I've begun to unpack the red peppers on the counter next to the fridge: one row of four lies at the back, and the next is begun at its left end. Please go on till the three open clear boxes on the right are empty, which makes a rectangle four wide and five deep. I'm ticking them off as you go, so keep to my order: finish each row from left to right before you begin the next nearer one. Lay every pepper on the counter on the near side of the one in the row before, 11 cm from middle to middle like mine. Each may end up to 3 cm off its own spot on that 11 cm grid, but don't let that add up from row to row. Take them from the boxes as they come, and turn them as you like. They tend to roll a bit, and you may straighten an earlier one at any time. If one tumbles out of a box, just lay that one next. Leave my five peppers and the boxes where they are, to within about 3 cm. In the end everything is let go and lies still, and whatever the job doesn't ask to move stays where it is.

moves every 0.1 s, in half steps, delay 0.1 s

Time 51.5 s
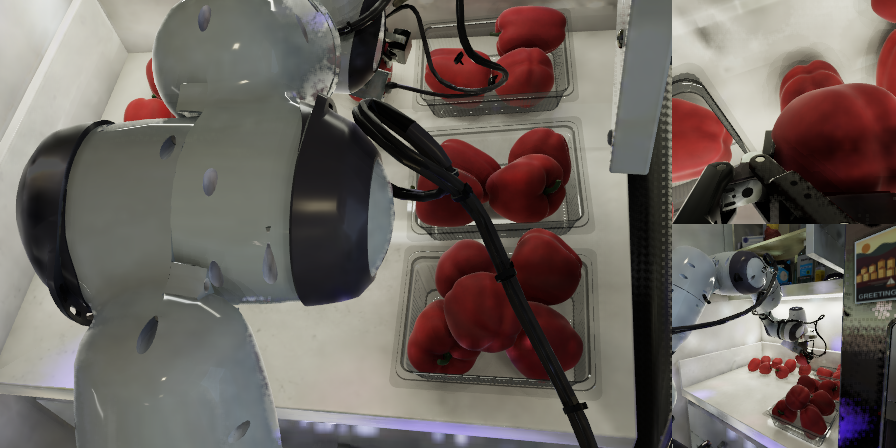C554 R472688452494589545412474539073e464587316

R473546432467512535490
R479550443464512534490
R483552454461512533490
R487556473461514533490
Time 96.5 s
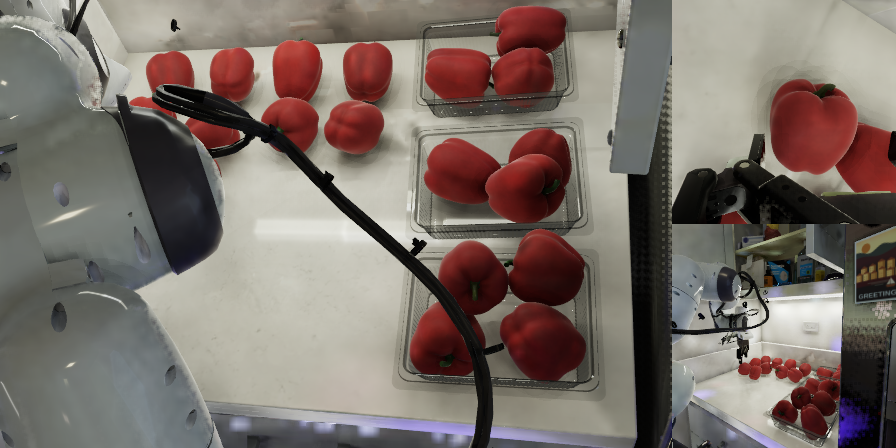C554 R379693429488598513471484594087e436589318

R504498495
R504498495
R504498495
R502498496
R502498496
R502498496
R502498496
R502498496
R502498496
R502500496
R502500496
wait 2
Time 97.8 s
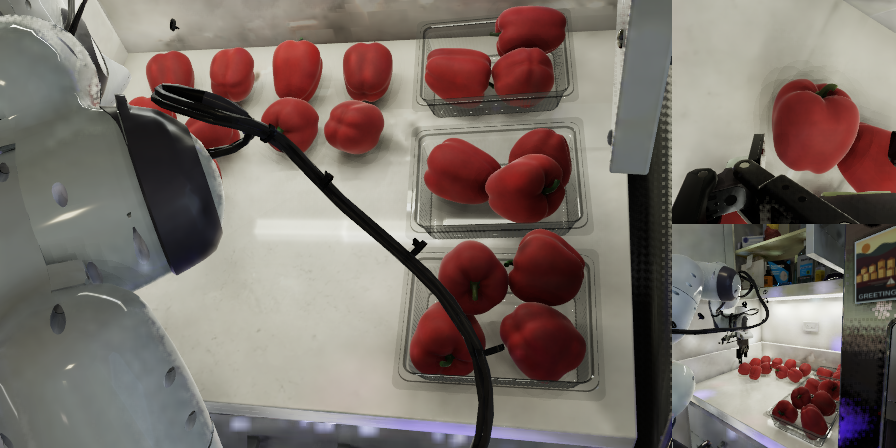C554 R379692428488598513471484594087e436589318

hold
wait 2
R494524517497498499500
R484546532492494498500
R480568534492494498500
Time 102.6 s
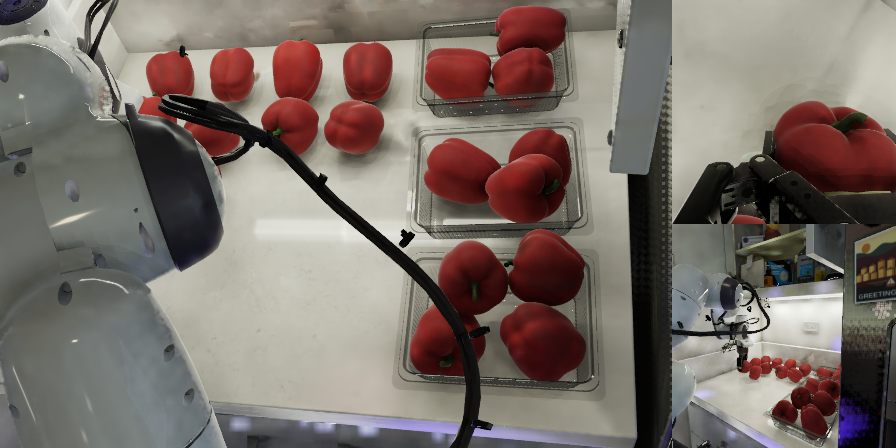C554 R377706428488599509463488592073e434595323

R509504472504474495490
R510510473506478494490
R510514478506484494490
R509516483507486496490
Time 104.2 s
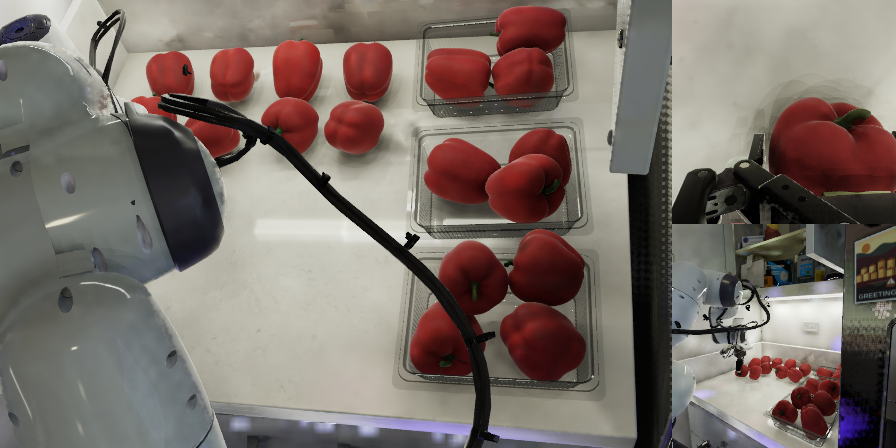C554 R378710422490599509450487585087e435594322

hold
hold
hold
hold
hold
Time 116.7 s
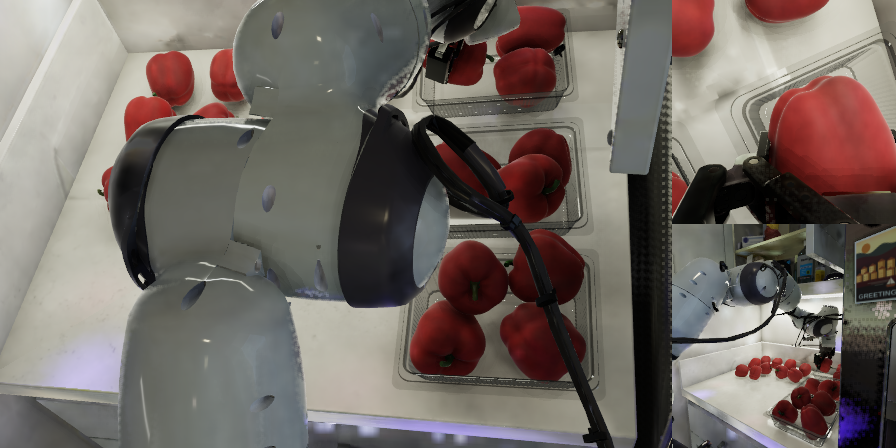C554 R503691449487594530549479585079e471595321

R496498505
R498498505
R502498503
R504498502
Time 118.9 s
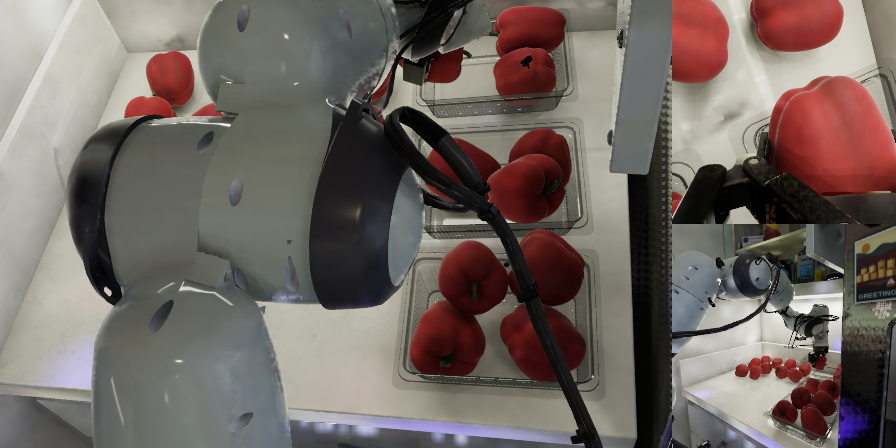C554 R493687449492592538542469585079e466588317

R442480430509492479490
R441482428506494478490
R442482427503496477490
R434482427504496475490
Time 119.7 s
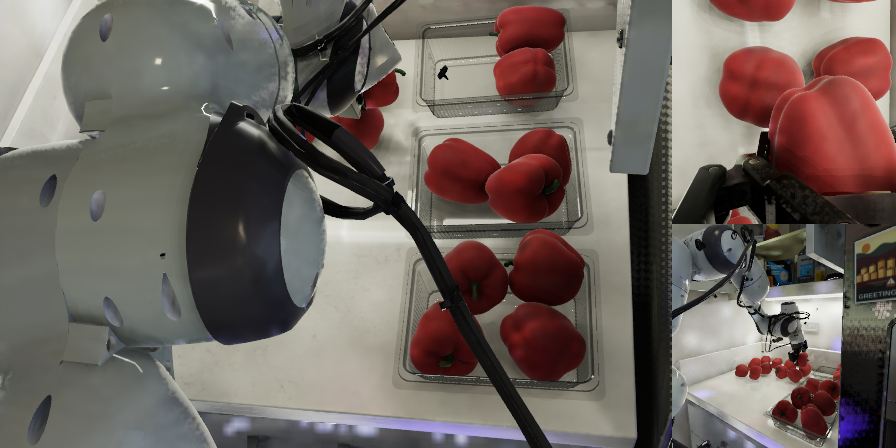C554 R472683436505591542525458588079e454577305

R443492447500496484490
R435496450498496485490
R435498450497496483490
R427502447495494480490
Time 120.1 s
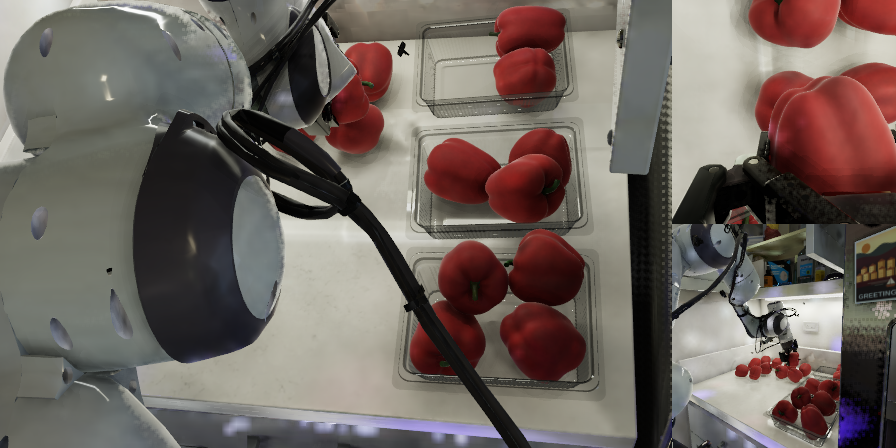C554 R461683431512591540517458589079e450574301

R441502453496496484490
R438508452492496486490
R441514453490496483490
R435522450488494479490
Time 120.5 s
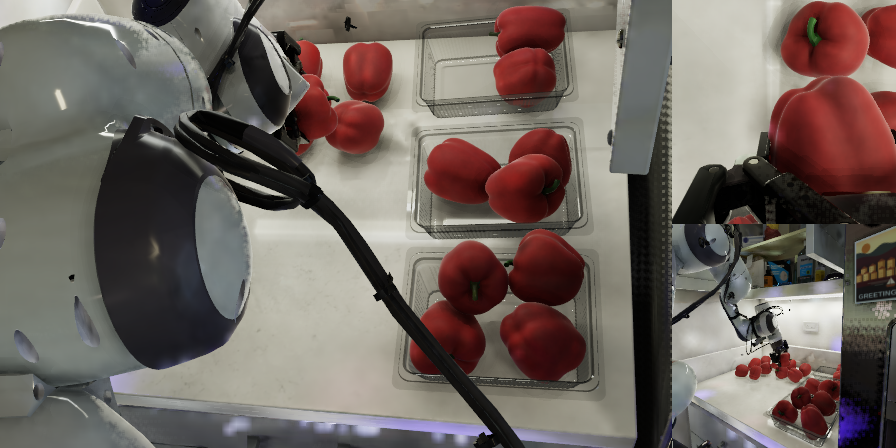C554 R451685427517591538509461591079e446573299

R449516458491496484490
R452532463489494485490
R461548467488494484490
R459564468486492480490
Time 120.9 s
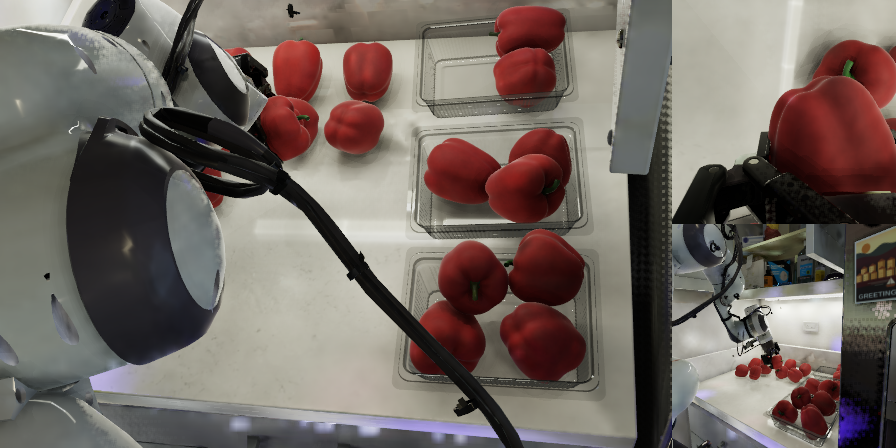C554 R441689421522592533502466594079e443574299

R468556477488494484490
R476560486493496488490
R486556496496498489490
R494554501497498490490
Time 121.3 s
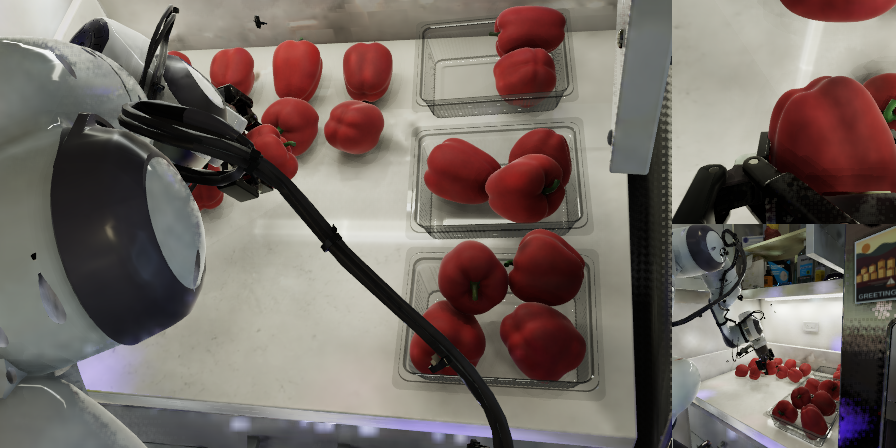C554 R436698417526592528496472596079e440576302

R494546506500500491490
R495540507502500495490
R494534510504500495490
R497528511505500497490
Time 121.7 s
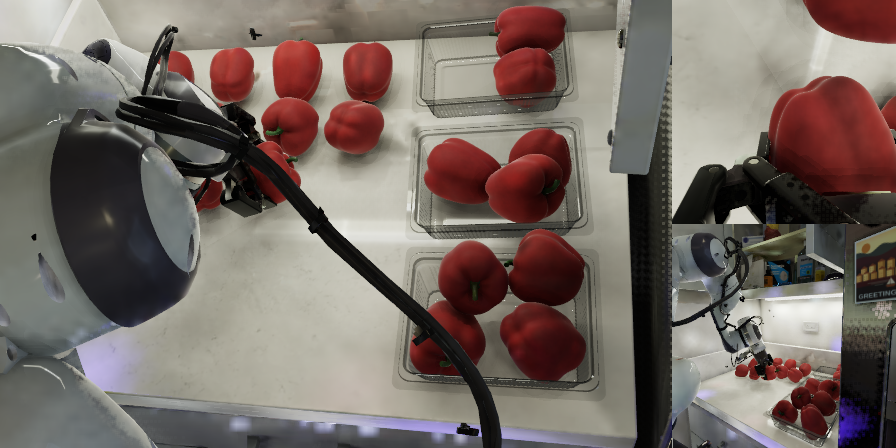C554 R436704416528593525495475597079e438578305

R498526513505500497490
R498520513505500497490
R498518513505500497490
R498520513505500497490
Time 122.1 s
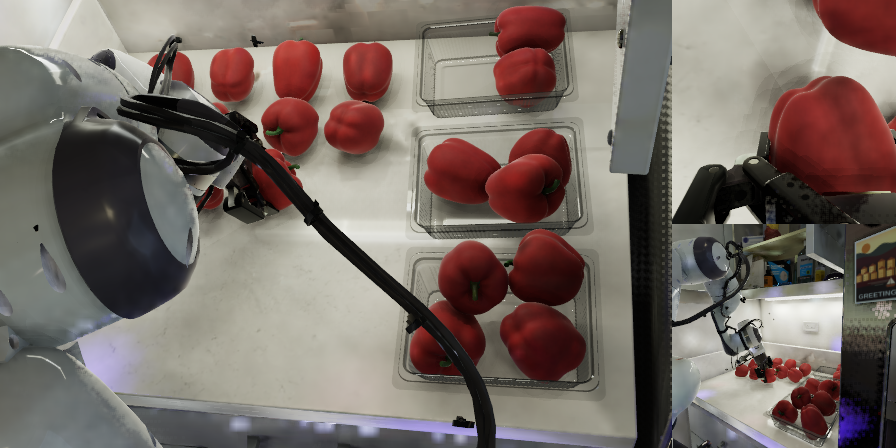C554 R436707416528593525495475597079e437579307

R498520513508502498490
R498516513508502498514
R500510512506500499509
R499506510505500497509
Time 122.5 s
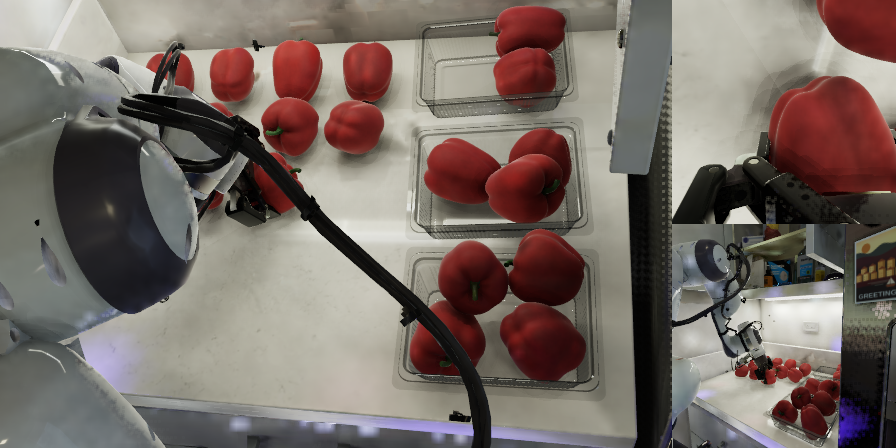C554 R436710416528593525495475597084e437580308

R499502510505500497500
R499502510505500497500
R499504510
R498504508
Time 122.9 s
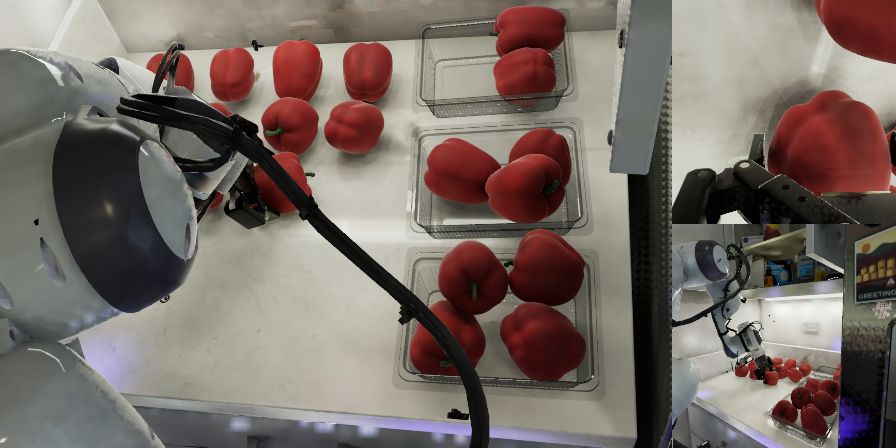C554 R436709417529592526495474596087e436580308

R498504505
R499502503
hold
hold
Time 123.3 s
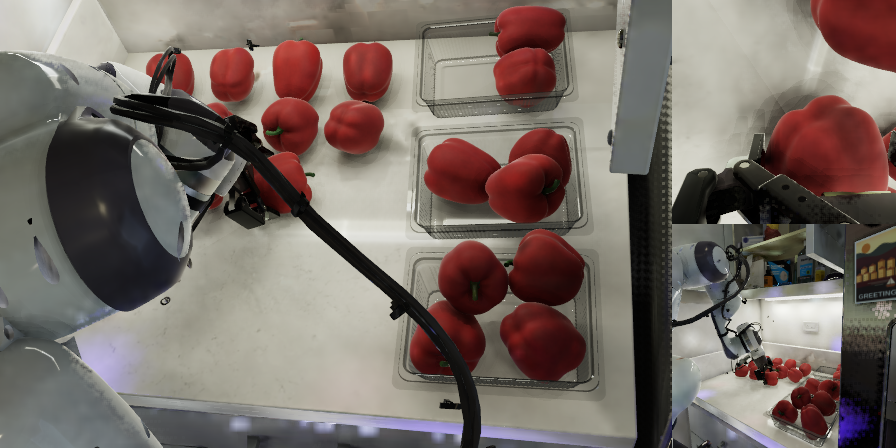C554 R435710418529592528495473596087e436581308

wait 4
R494478494
R489458493
R486422476497498499500
R487392457
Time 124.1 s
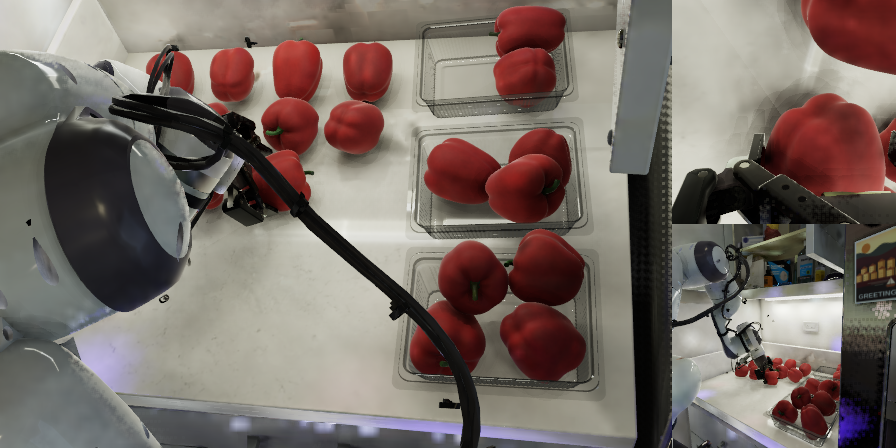C554 R434707419529591529495471596087e436579306

R516386436485482502500
R543394418476468507500
R571422409469460511500
R586448408469460511500
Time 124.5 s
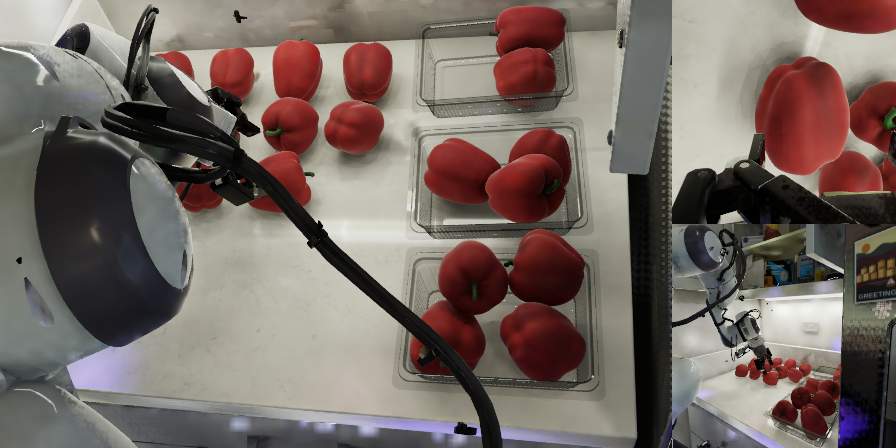C554 R438692415526593526485477596087e441574298

R575468418472464511500
R568480420472464511500
R562482423472462511500
R553484431474464510500
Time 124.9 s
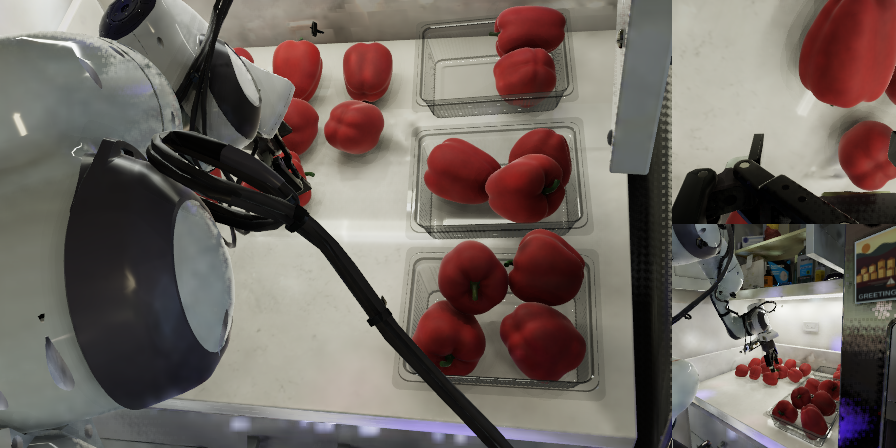C554 R452688407520596519470488595087e447570291

R558482432475462512500
R563480432475462512500
R556480436477464513500
R562478435477464513500
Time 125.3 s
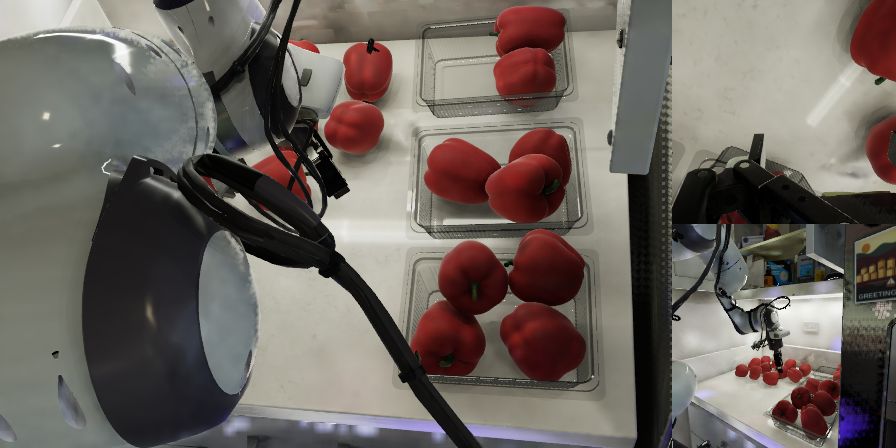C554 R463687401515598511455497589087e451568288

R565478436476462514500
R558480440477464513500
R560478443476464514500
R561478445476462514500
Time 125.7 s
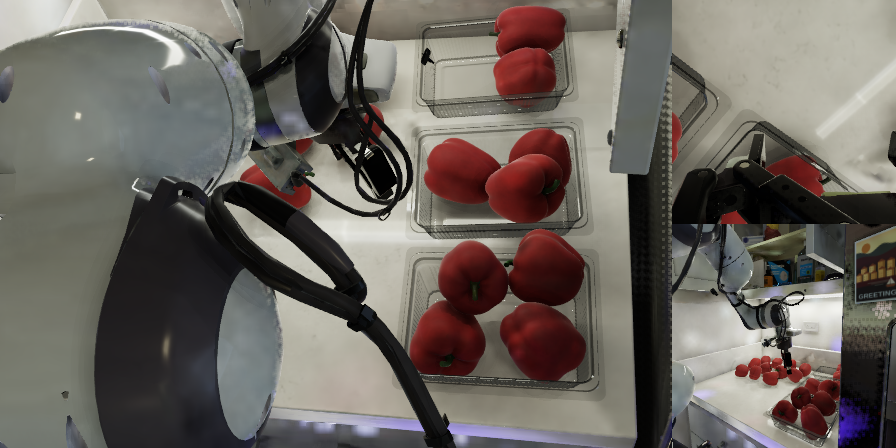C554 R475685394511599503442504581087e454568286

R555478451477464513500
R557478451480470514500
R562480451485474513500
R565482449486478512500
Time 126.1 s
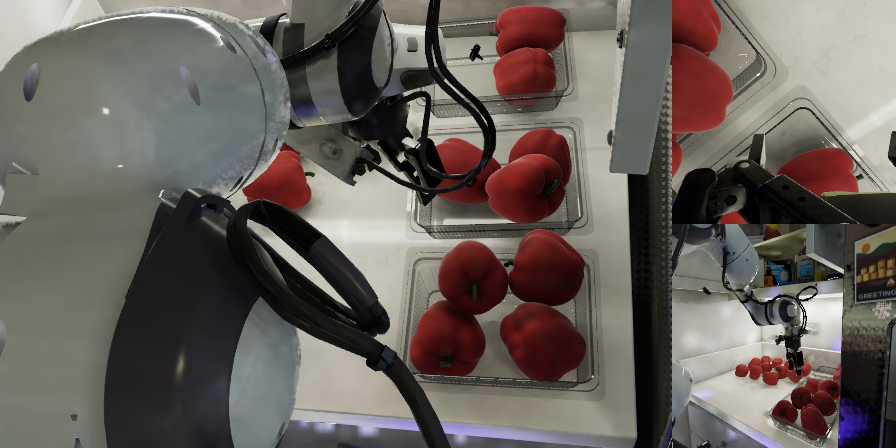C554 R486683388508599494431510571087e456568285

R568482445491484512500
R567484444493490511500
R566482442496492509500
R548484450496494509500
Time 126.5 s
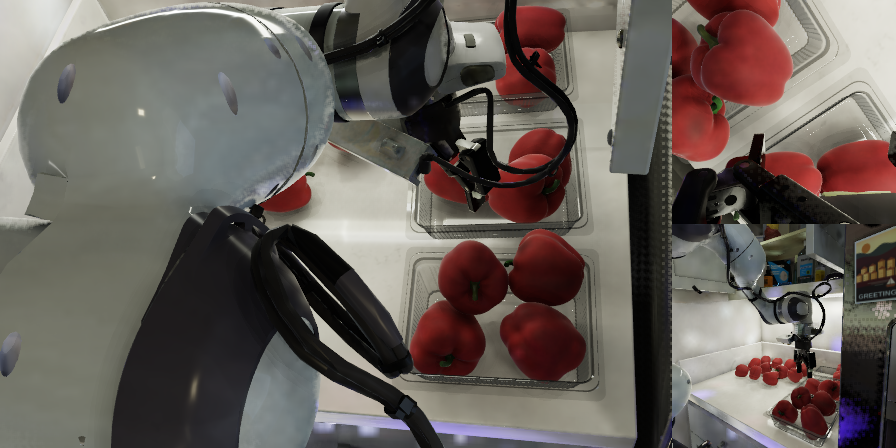C554 R500682382507599491428511568087e458567284

R548486447498494508500
R550488442498494508500
R554490437498494508500
R545492442499494507500
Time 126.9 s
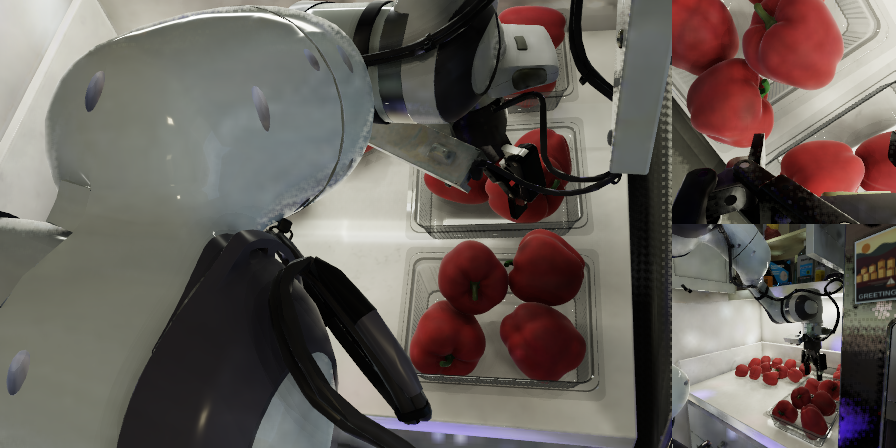C554 R510681377506599491428511568087e460567283

R537492444498492505500
R527494450498492505500
R521496456498492505500
R517496461500492504500
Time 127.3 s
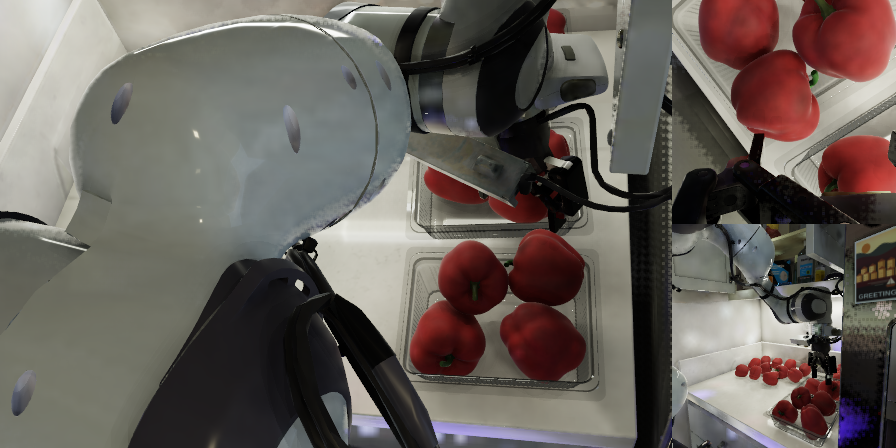C554 R518681371506599490428511568087e461567281

R513496465500494504500
R507496468500494504500
R505496472500492504500
R505496472500492504500
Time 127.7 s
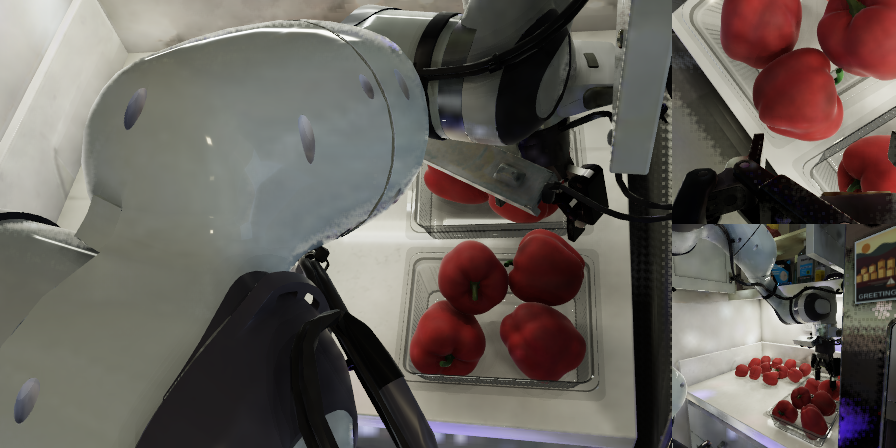C554 R521681369505599490428511568087e462567280

R505496472500492504500
R506496474502494503500
R499496478502494503500
R494496481502494503500
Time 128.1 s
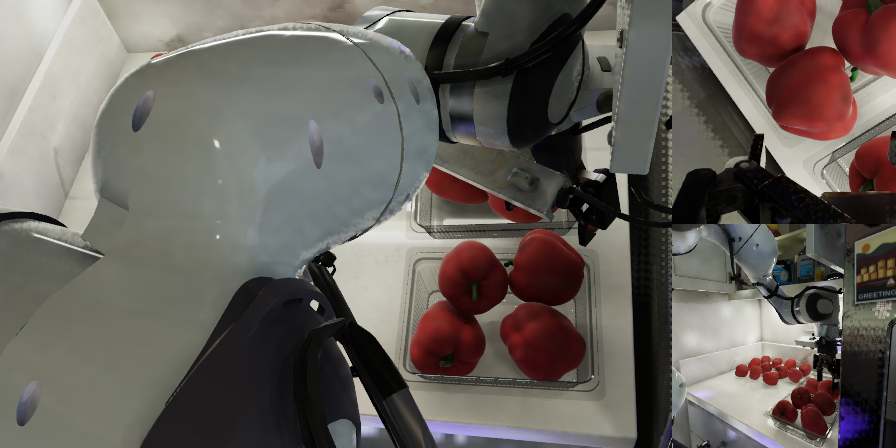C554 R523681367505599489428511568087e462567280

R491494484502492503500
R489494485502492503500
R490494487502494503500
R492496491
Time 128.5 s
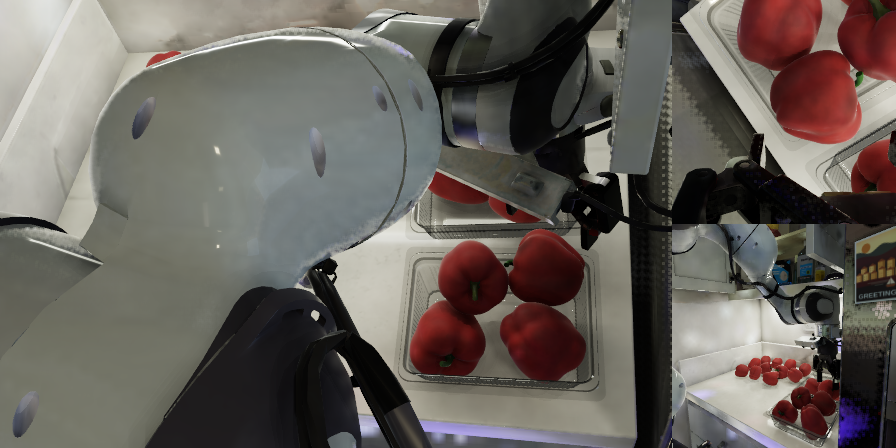C554 R523681365505599490426510567087e462567279

R495498496
hold
R498502504
R498502505
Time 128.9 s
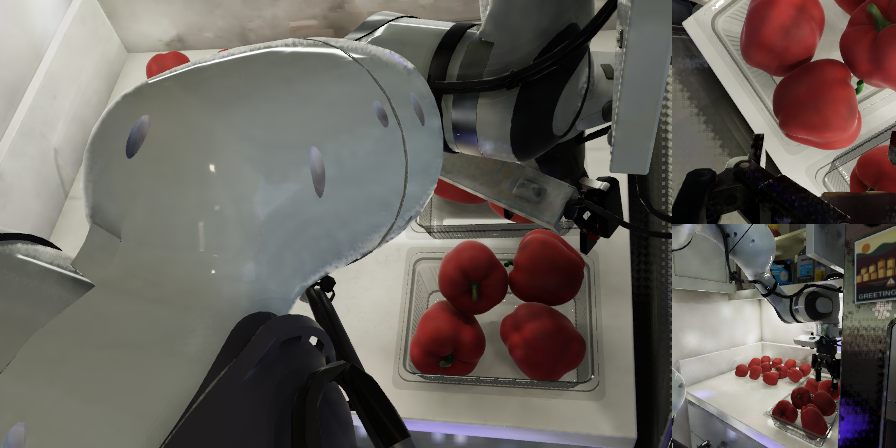C554 R522680364504599491425509566087e462566277

R500502504
R502502503
R504502502
R504502502
R504502502
R502502503
R502502503
R502502503
R502502503
R502502503
hold
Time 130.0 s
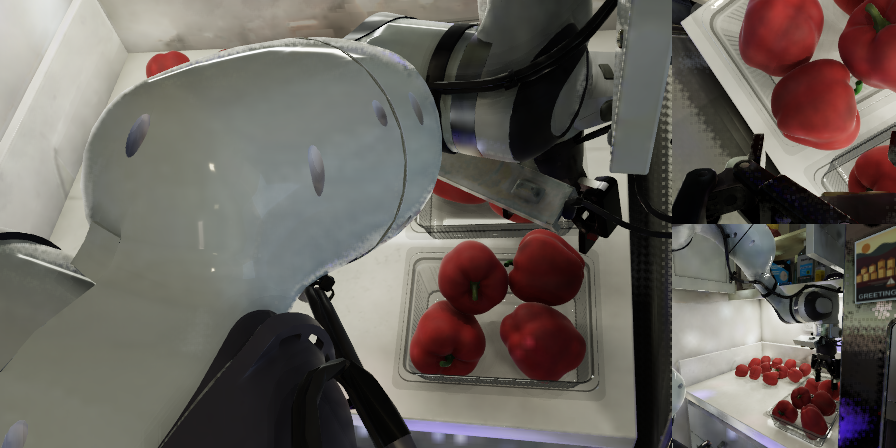C554 R522681364504599490425509566087e462566277

hold
hold
hold
hold
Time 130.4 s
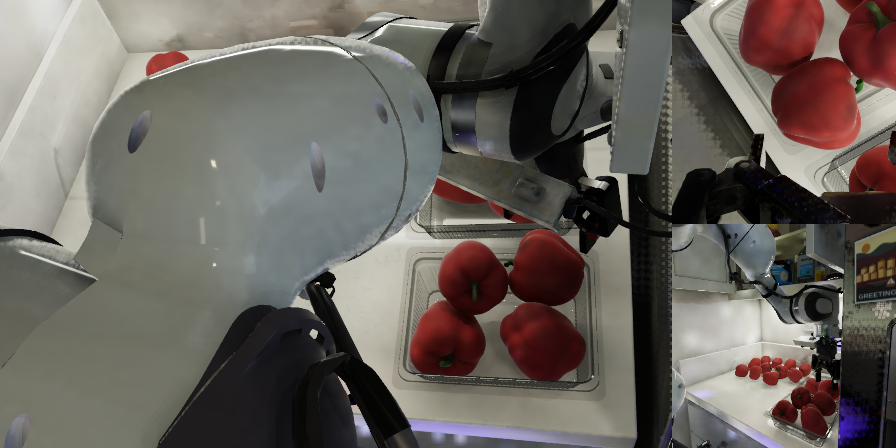C554 R522681365504599490425509566087e462566278

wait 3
R501524502
R505548504
R505568502
R505582497
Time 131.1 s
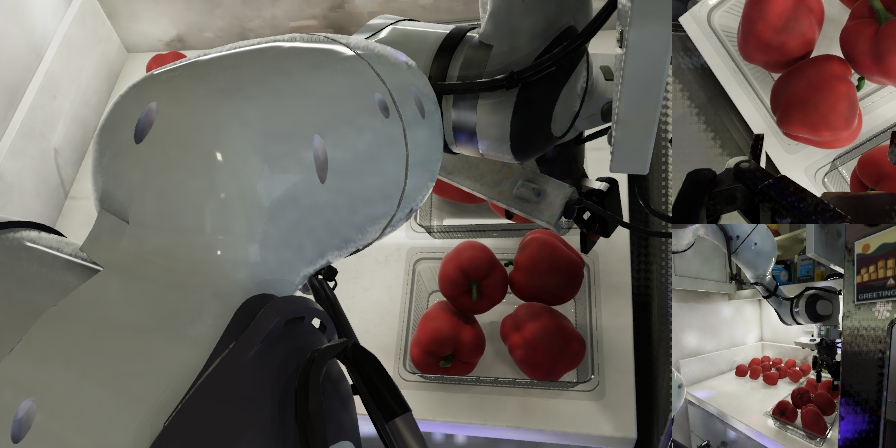C554 R523684366504599490426510566087e463567280

R502582492
R501574490
R500558491
R498546492
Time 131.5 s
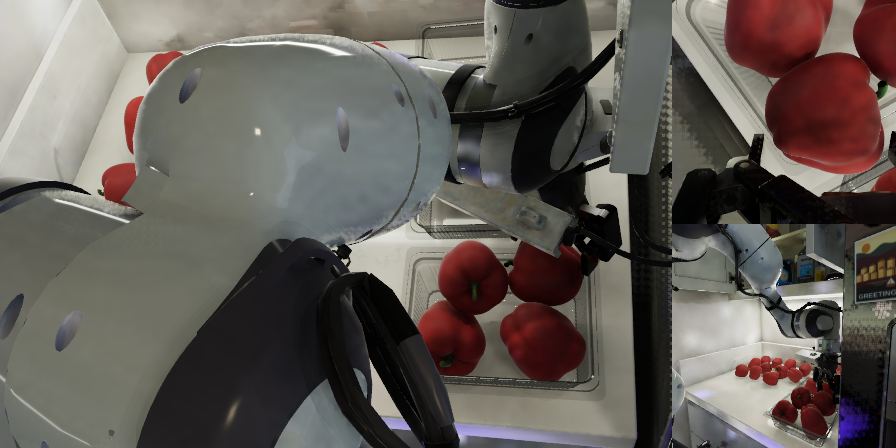C554 R524696365505599489427511567087e464569286

R496532493504496502500
R496522493504496502500
R492506491504496502460
R488494486504496502460
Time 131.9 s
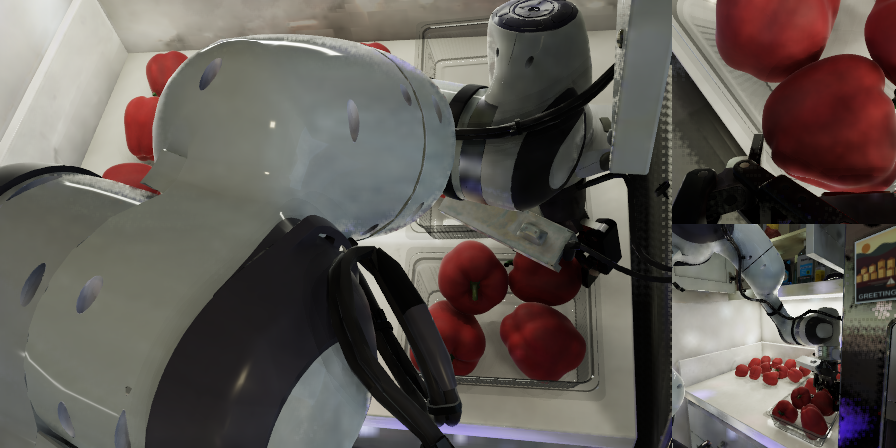C554 R524700365505599489427511568085e464570289

R488490486504496502460
R488492486504496502460
R488494486504496502460
R488492486504496502460
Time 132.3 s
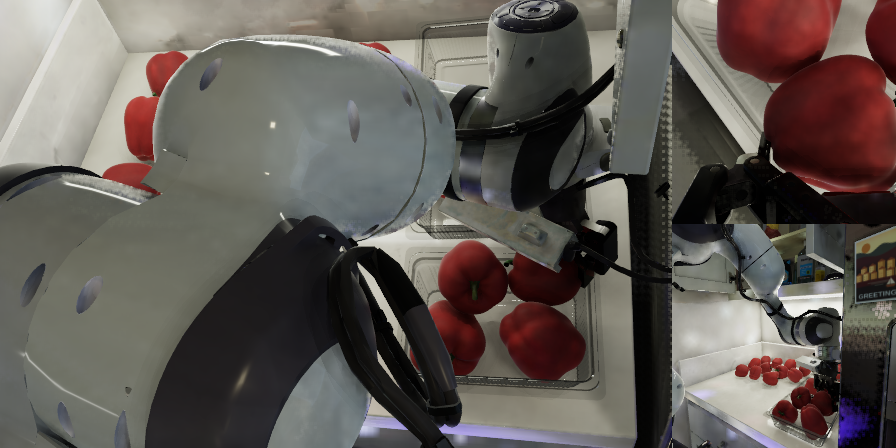C554 R524699365505599489427511568078e464570288

R488492486504496502490
R488492486504496502490
R490494487504496502490
R492494491
R497496495
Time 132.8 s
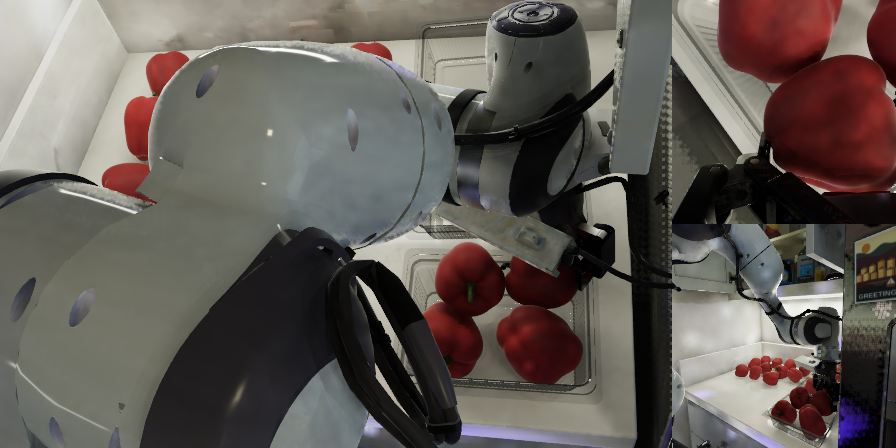C554 R523699363504599490426510567078e464569287

R498476497
R500458496
R499424498
R498394497499502498490
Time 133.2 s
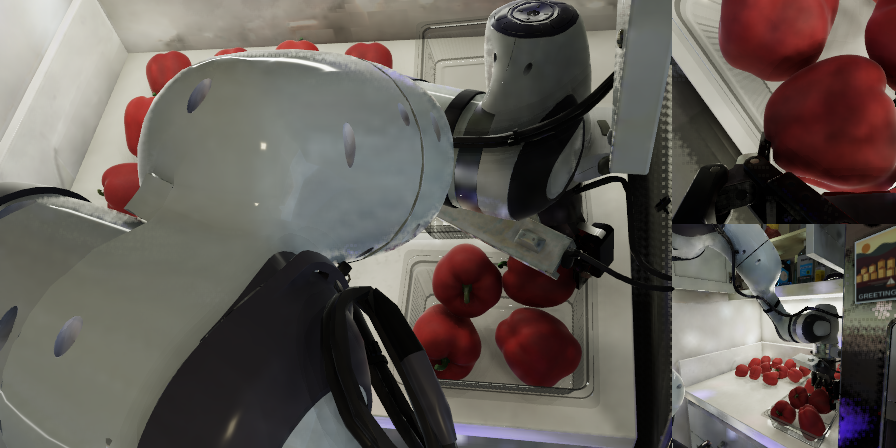C554 R522695363504600492426508566078e463568282

R491382512505518497490
R484378528510534494490
R484414525508530493490
R488452516502520495490
